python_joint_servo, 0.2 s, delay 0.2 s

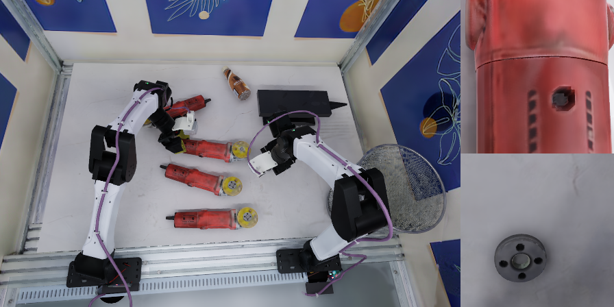R joints 16 100 64 -46 0 -102, 320 -217 52, 12 4 -99, 88 47 13, 47. L joints -16 148 126 -81 39 86, 399 80 33, -34 -54 -77, -94 20 28, 50. Camera -18 23 925, 39 -10 -91, -6 -99 9
right.servo_j([0.274, 1.748, 1.115, -0.811, 0.003, -1.772])
right.gripper.move(0.047)
left.servo_j([-0.281, 2.579, 2.194, -1.410, 0.679, 1.505])
left.gripper.move(0.050)

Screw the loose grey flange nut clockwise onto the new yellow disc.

right.servo_j([0.278, 1.739, 1.111, -0.816, 0.009, -1.772])
right.gripper.move(0.048)
left.gripper.move(0.009)
